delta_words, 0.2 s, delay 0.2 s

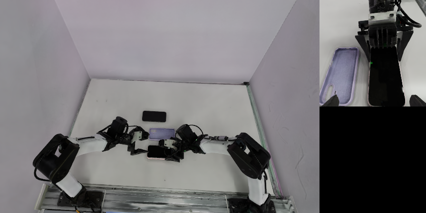R 38 975 365, -68 73 1, -6 -5 -100, 75. L -73 900 388, 86 51 3, -1 9 -100, 89. Camera 992, 0 83 56, 100 0 0

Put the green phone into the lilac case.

R left 7 down 2 away 2 tipaway 1 ccw 1 tipleft 2 close 41 L left 10 down 38 near 14 tipnear 5 cw 1 tipleft 5 open 1
